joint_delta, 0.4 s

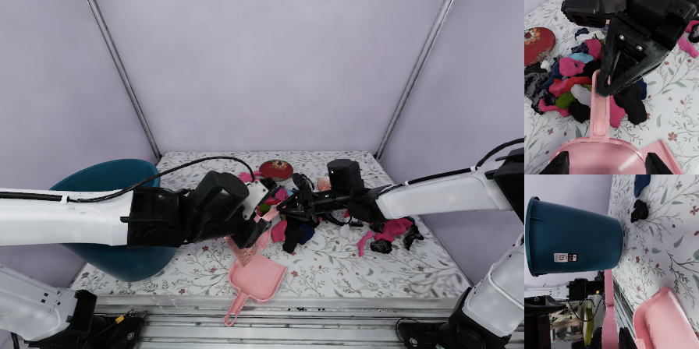R joints 37 100 48 25 -49 60, 261 -36 155, 1 96 -29, 18 -29 -94, 8. L joints -68 86 61 -17 -18 -7, 202 25 192, 55 -55 -63, -77 -63 -12, 54. Camera -92 8 579, 77 2 -64, 2 -100 -1

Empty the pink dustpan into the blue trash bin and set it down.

R390408522302484371492 L381481452396383258501
